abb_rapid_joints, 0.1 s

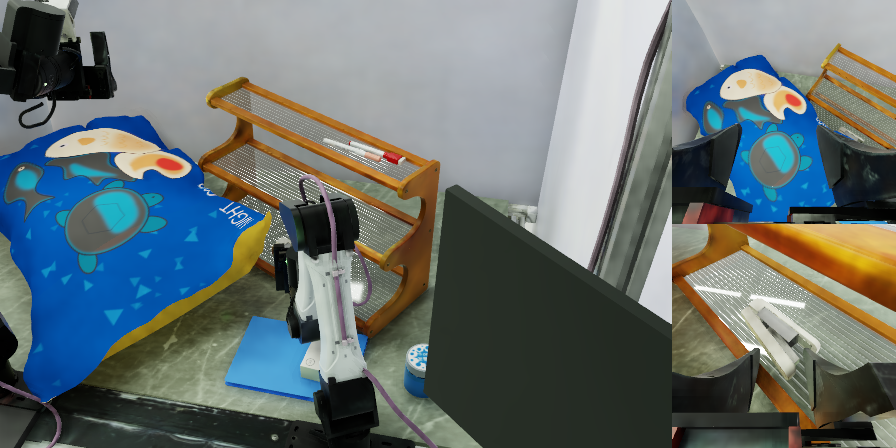R joints 28 117 24 84 11 2, 385 -132 47, 94 30 -15, 30 -95 0, 52. L joints -41 76 110 -59 -44 -21, 296 199 456, 95 10 -30, 13 -99 5, 87. Camera -710 -437 1030, 77 17 -61, 21 -98 0
T_ROB_R: MoveAbsJ [28.2,117.1,24.2,83.7,10.6,1.9], vmax, fine, tool0;
T_ROB_R: g_MoveTo 51.8;
T_ROB_L: MoveAbsJ [-41.4,75.7,110.0,-59.4,-44.2,-20.6], vmax, fine, tool0;
T_ROB_L: g_MoveTo 87.5;

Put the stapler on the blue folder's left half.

T_ROB_R: MoveAbsJ [28.2,116.9,24.3,82.9,10.5,1.8], vmax, fine, tool0;
T_ROB_R: g_MoveTo 48.0;
T_ROB_L: g_MoveTo 87.6;
